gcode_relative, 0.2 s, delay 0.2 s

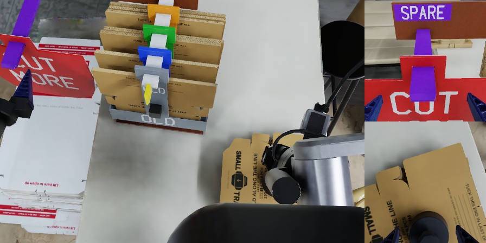R 314 -180 162, 40 -14 -90, -33 -94 0, 59. L 443 382 289, 98 -12 -15, -12 -99 1, 89. Camera 121 38 891, 36 1 -93, 3 -100 0

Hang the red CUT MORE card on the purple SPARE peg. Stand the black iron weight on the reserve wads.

T1 G91 G1 X0.0 Y0.0 Z0.0 A0.0 B0.0 C0.0 S59.8
T2 G91 G1 X-2.1 Y0.2 Z0.5 A0.0 B0.0 C0.0 S90.1
